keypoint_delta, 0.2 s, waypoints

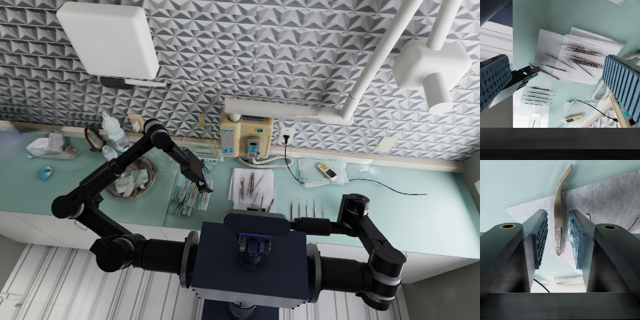R 157 1271 523, 25 82 52, -90 1 43, 20. L -111 1004 567, 37 93 8, -19 -1 98, 83. Camera 1298, 2 83 56, 100 -2 0

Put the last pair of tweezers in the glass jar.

R501504500502500499494500501 L500500500500500505500500496
